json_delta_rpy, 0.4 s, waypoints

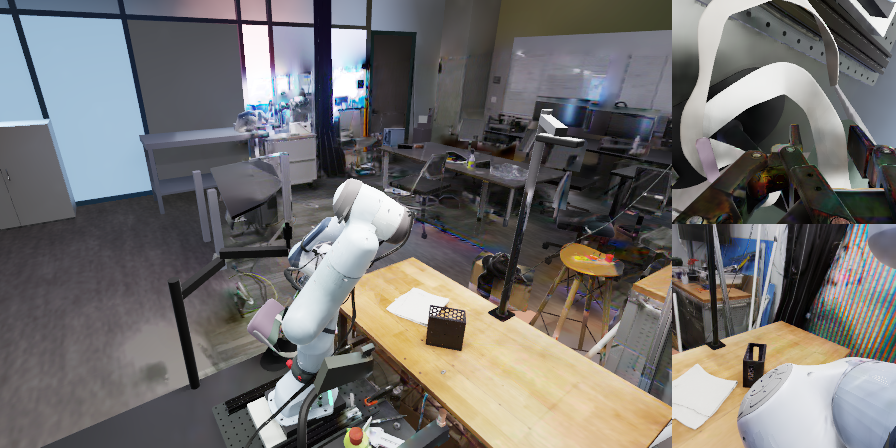R 1 231 115, -64 -13 -75, -67 -38 64, 40. Camera -408 -792 1020, 47 78 -40, 86 -52 0

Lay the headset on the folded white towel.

{"arm": {"position": {"x": -1.4, "y": -0.5, "z": 1.8}, "rotation": {"roll": 0.2, "pitch": 0.5, "yaw": 0.0}, "grip": 0.00}}
